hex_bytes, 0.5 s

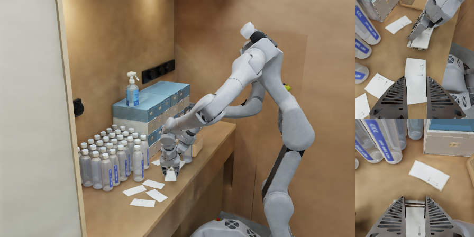R -37 970 1886, -45 88 17, 36 0 93, 49. L -36 935 1697, 3 88 47, 100 0 -6, 52. Camera 991, 0 34 94, 100 0 0

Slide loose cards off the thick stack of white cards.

6507A671792E7EB5CD96B8008008008008008009AF
